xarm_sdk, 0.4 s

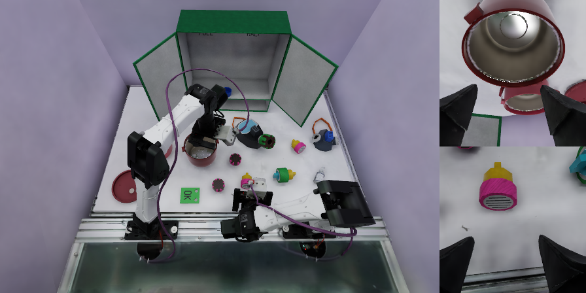R 109 -79 58, 84 -9 -54, -11 -99 1, 80. L 331 115 156, 0 -2 -100, -94 35 -1, 80. Camera -107 37 850, 49 0 -87, -1 -100 0
right.set_servo_cartesian([108.5, -78.9, 57.8, 179.4, -57.3, -5.7])
right.set_gripper_position(834)
left.set_servo_cartesian([330.8, 114.6, 155.7, -179.5, -1.0, -110.3])
left.set_gripper_position(838)

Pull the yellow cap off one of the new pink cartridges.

right.set_servo_cartesian([120.3, -70.3, 55.3, 179.5, -62.1, -4.5])
right.set_gripper_position(839)
left.set_gripper_position(846)
